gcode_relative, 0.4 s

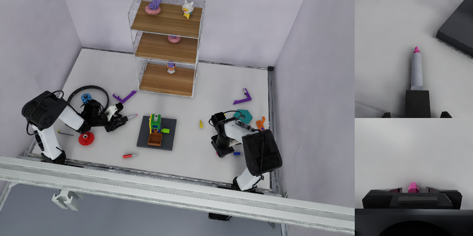R 197 -298 22, 1 1 -100, 85 53 1, 40. L 305 198 18, 50 -65 -57, -79 -61 0, 42. Camera -390 -180 1202, 53 7 -84, 15 -99 1

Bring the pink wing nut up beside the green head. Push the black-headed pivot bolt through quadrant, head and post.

T1 G91 G1 X-2.1 Y-0.2 Z0.1 A-0.4 B0.7 C-0.1 S0.0
T2 G91 G1 X-5.7 Y0.4 Z-4.8 A0.7 B1.6 C-0.5 S0.0
